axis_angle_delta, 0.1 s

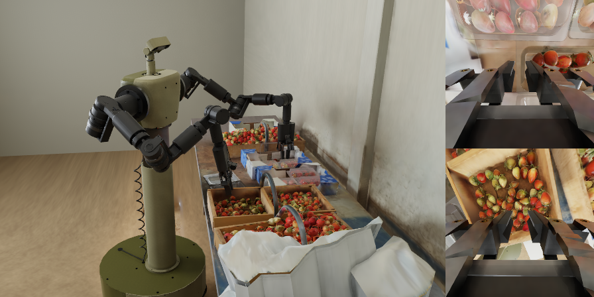R 466 -221 140, 18 11 -98, 18 -98 -8, 25. L 560 482 40, 2 -2 -100, -84 -53 -1, 18. Camera 951 -1611 857, -33 88 -34, 94 35 0

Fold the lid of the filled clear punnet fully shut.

right rotation: -0.75 0.50 -0.43 0.2; gripper: 2.7
left position: 0.4 -0.5 1.8; gripper: 1.9
